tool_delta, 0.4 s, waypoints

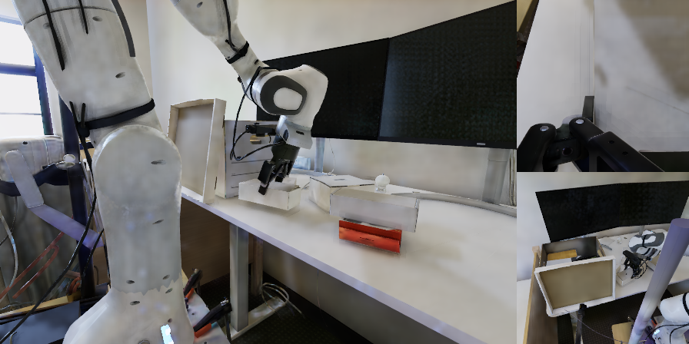R 34 192 721, -31 92 23, 57 -1 82, 77. Camera 253, 0 19 98, 100 0 0

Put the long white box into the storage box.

R499502497501499501499
